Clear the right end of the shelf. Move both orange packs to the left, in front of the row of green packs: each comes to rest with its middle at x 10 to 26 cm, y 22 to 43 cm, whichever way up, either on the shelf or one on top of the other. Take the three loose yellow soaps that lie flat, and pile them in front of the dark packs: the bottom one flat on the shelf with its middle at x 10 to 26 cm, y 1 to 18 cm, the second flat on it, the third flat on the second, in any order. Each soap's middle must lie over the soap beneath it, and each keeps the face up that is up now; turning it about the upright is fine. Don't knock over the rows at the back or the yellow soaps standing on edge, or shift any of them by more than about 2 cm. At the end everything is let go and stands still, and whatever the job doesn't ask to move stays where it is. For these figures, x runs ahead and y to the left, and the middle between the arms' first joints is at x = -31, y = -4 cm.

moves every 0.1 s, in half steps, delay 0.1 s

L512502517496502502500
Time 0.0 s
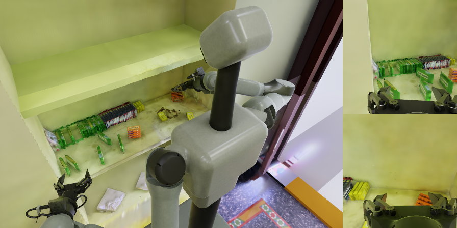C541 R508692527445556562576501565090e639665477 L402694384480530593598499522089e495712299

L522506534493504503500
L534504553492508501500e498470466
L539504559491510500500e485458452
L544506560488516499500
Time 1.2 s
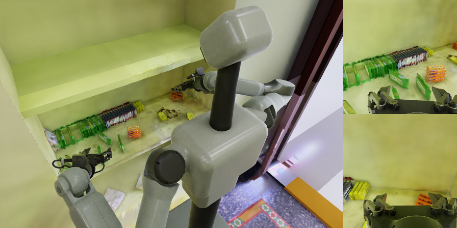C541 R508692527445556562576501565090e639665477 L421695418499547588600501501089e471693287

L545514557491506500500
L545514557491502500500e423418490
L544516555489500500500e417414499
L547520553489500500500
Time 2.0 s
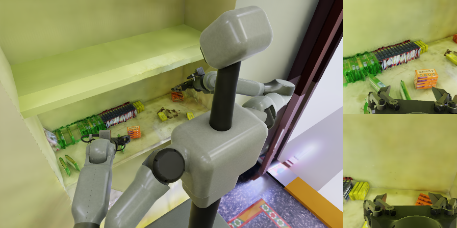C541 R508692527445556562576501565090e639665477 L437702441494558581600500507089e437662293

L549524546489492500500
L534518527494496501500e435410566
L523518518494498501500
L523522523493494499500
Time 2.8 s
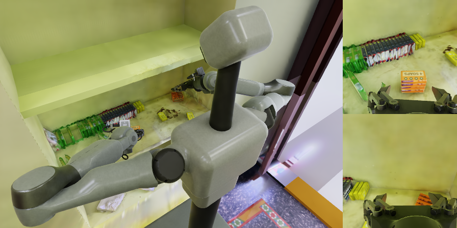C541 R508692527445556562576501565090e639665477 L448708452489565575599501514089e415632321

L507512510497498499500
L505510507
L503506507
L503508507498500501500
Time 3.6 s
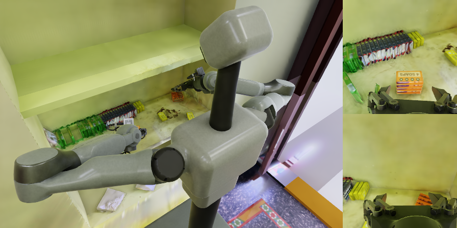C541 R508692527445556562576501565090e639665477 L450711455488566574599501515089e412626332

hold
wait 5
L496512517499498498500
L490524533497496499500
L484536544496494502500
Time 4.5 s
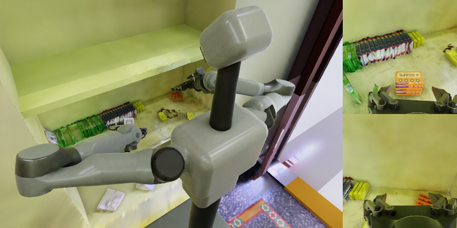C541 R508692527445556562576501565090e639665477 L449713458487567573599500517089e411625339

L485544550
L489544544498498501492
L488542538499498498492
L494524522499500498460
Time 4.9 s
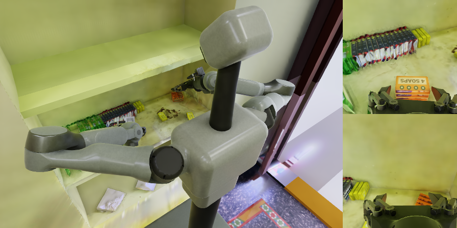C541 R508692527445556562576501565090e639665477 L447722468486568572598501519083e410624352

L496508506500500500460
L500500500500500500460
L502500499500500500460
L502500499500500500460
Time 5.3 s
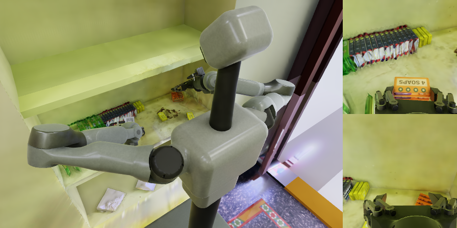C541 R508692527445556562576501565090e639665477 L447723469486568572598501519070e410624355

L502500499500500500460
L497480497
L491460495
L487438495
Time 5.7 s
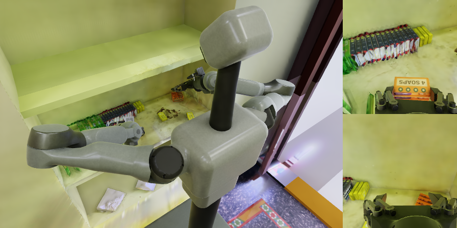C541 R508692527445556562576501565090e639665477 L446720467485569571598501519070e410623352

L488426497
L489430496
L490434498
L496462500
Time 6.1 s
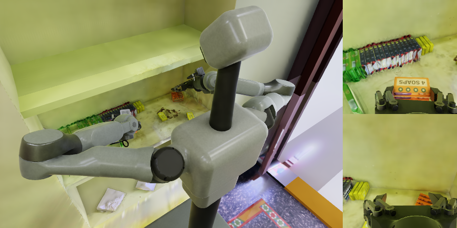C541 R508692527445556562576501565090e639665477 L443708465485569571598501519070e411621343

L500482504
L503496501
L503496501
L503496501
L501496502
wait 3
L480494494500492500490
L461490486500484500490
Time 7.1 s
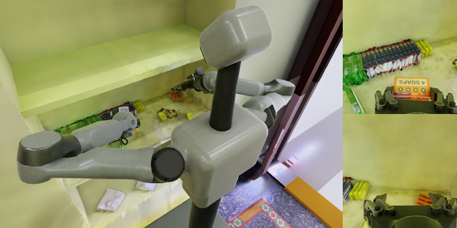C541 R508692527445556562576501565090e639665477 L442706466484568572598500521070e412621340

L444486483501478502490
L438482479501474502490
L435478481503472501490
L436476482503474501490
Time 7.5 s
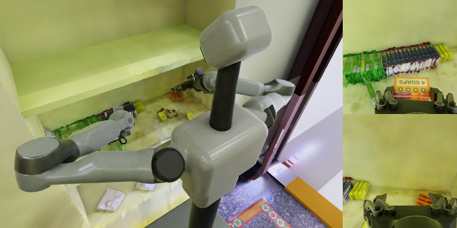C541 R508692527445556562576501565090e639665477 L429702461471567568592501538070e412622335

L436478482503474501490
L430478485503474501490
L429482483503474501490
L427482482503474501490
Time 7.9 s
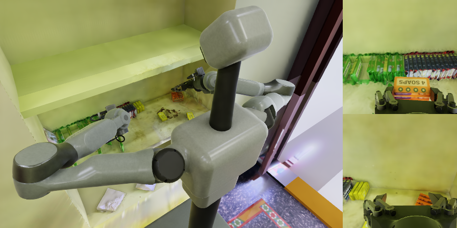C541 R508692527445556562576501565090e639665477 L416698457459566563584501554070e413623331

L429490479500474500490
L427494477501474502490
L430506476500476500490
L435518472499478498490
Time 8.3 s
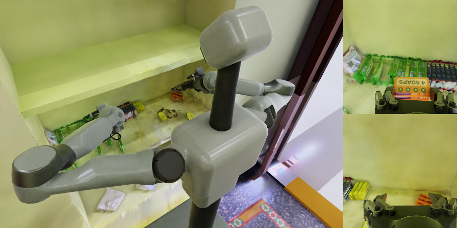C541 R508692527445556562576501565090e639665477 L403697453449566555573501568070e413625329

L442536468497482499490
L450550465497484499490
L460560468497486497490
L468562472497490497490
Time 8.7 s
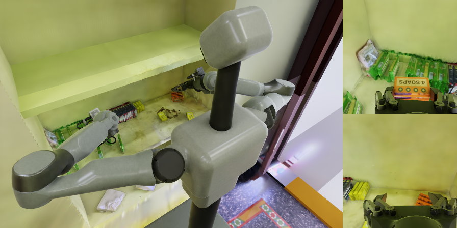C541 R508692527445556562576501565090e639665477 L393705447443567549565500576070e413627328

L482542484
L488538488
L490538491500498500490
L490544487
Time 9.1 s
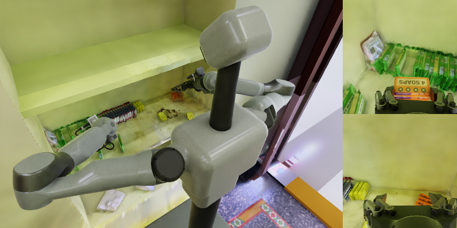C541 R508692527445556562576501565090e639665477 L390713445443567547564500577070e413629328

L493534490497496499490
L495528493
L496524495
L496522495e497510503
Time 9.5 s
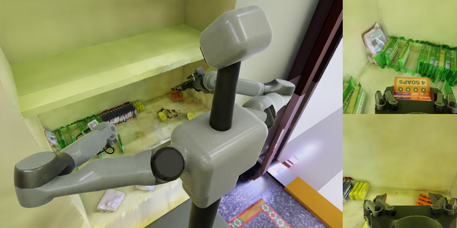C541 R508692527445556562576501565090e639665477 L390718443442568546562500578070e412630330

L497516497
L497514497
L497512497
L497514499
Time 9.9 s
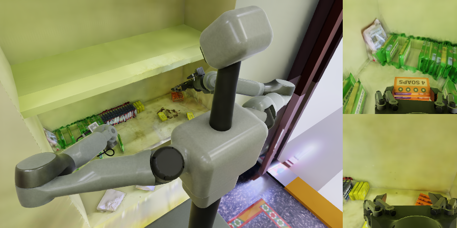C541 R508692527445556562576501565090e639665477 L390721443442568546562500578070e412631330

L497514499
L497512499
L499508498498500501521
L499504498498500501521
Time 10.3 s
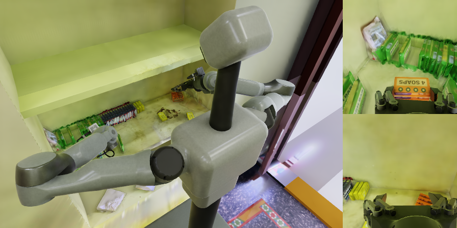C541 R508692527445556562576501565090e639665477 L390722443442568546562500578070e412631331

L497504497500500500518
L498504496500500500506
L498504496
L499504498
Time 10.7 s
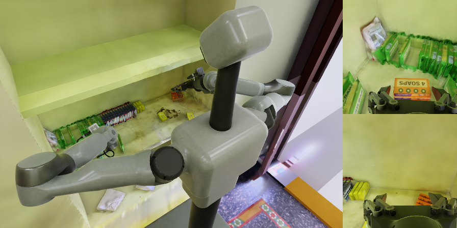C541 R508692527445556562576501565090e639665477 L389722443442567546563500578089e412631331

L499504498
hold
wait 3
R502508504504504500500 L501480497
R502516505508508499500 L503460497
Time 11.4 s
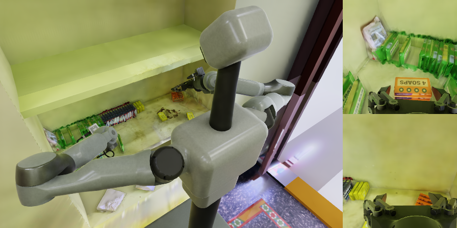C541 R508691528446554565577500564090e638666477 L389722442442568545563501578089e412631329

R502532504507510501500 L509440496503504501500
R498538505508512508500e494514501 L513432494504506505500
R503546507507514506500e491518500 L517440484508512508500
R503548507506514504500 L523450477511518510500
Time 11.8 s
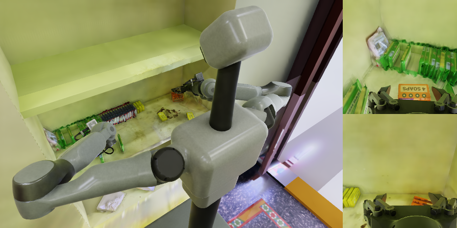C541 R509697531451547573583498556090e636670477 L390710440442564550566502575089e417637318

R501546508507514506500 L531470462513522510500
R502550505506514504500 L540480456516528511500
R503550503505516502500 L543488448517526508500
R503550503504516505500 L540486447517524508500
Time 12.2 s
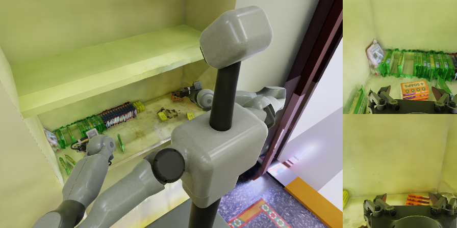C541 R510704534459540582589498546090e632677477 L396705432448554566579501561089e435657294

R503550501504514505500 L538486446515526509500
R505550502505516502500 L536488443514526507500e628506422
R504548500507516501500 L532490444514528507500e613478435
R504548498506514504500 L530494448511526506500
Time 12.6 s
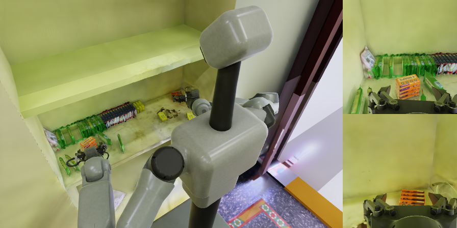C541 R512711536468533589594499535090e627685476 L405702422461542582591501542089e460667278

R502536495503508501500 L510500463508514503500
R503530497502508499500e486538482 L507498471508512503500
R503522501505508502500e484542479 L514496472508516503500
R504528498503508503500 L509500470507512501500
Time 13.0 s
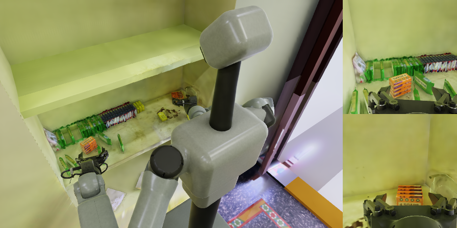C541 R512717536473529592596499529090e623691474 L409701416471536589595500531089e472664272

R504524498503506501500 L505500476505510502500
R502518499502504499500 L505500481505508502500
R502514499500504500500e494528481 L504498485504506500500
R502510499501504502500e494530476 L505500487503506501500
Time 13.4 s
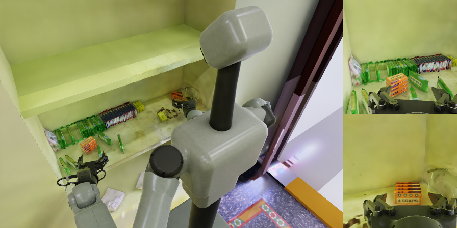C541 R513719536476527593597499525090e621696472 L411701412477532592597500524089e477663271

R502512499 L504498489503506501500
R502512499500504500500 L501498488503504501500
R503506501e494524481 L502498490503504501500
R500508500503502501500e495528474 L502500490503504501500
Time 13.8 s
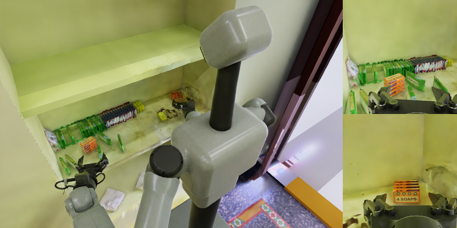C541 R513720536478526594597499523090e621700469 L412701410481529594598500520089e478663270

R502510499 L501500493
R501510497 L500500496
hold
hold
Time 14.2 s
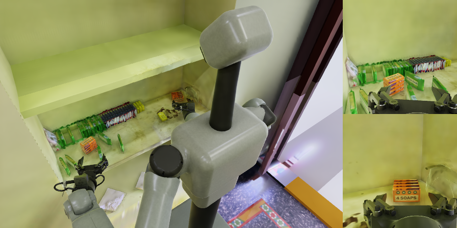C541 R514722536479526594597499522090e620702467 L412701409481529594598500519089e479663270

hold
R495508518
R491514534
R490518552
R490518561e481514497
R491516559500502500491e481516495
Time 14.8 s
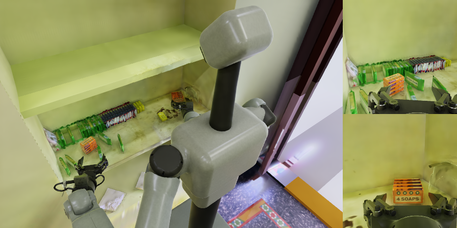C541 R511725545478525594597499523090e618703467 L412701409481529594598500519089e479663270

R493518549497502499491
R496510526499502498460
R500496511502502499460
R498498501500500500460
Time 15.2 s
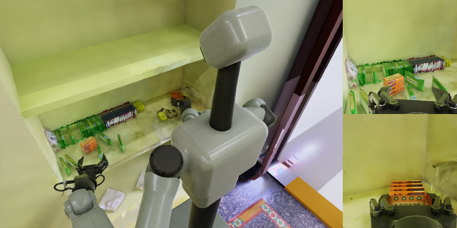C541 R510728551479526594598499522069e616704467 L412701409481529594598500519089e479663270

R498498501500500500460
R498498501500500500460
R498498501500500500460
R495476498
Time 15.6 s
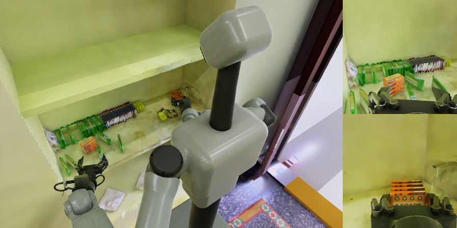C541 R510728551479526594598499522070e616704467 L412701409481529594598500519089e479663270

R490454498
R486434497
R486430497
R490454498e490508498
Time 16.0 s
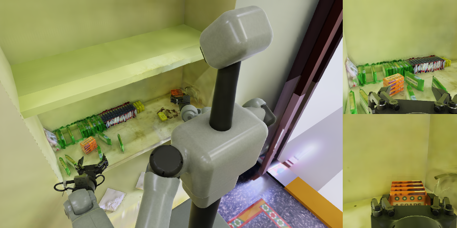C541 R509719551480527594598498522070e614704468 L412701409481529594598500519089e479663270

R496480500e496510491
hold
hold
hold
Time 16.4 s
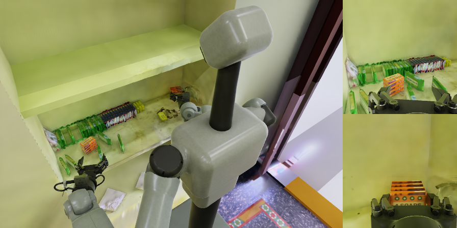C541 R508716551480527594598499522070e613704468 L412701409481529594598500519089e479663270

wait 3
R482496484500494500490
R464494468500486500490
R449494454500482500490
R449492453500484500490
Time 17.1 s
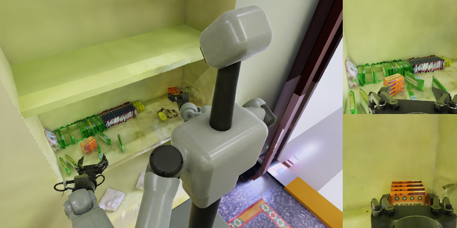C541 R502715545472526592596499529070e613705468 L412701409481529594598500519089e479663270

R448490451498484501490
R443486451498482501490e481516491
R443484451498484501490e478518490
R447488449496486502490
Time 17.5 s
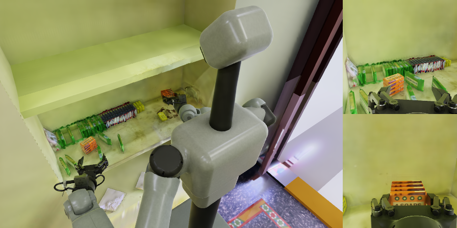C541 R492713536462527588592499540070e610707468 L412701409481529594598500519089e479663270

R446488447497486499490
R443484451498486501490
R443482451498486501490
R443484449498486501490
